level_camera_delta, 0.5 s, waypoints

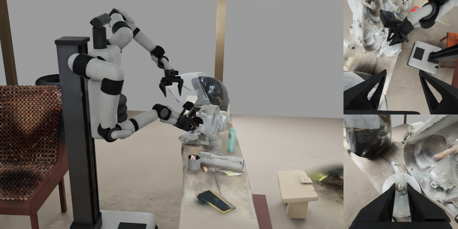R 106 778 1940, 65 54 54, 64 -1 -76, 27. L 6 640 2063, 14 82 -56, -97 1 -24, 77. Camera 851, 0 34 94, 100 0 0

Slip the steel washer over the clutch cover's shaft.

R500506500500500500513 L500500500500500500502
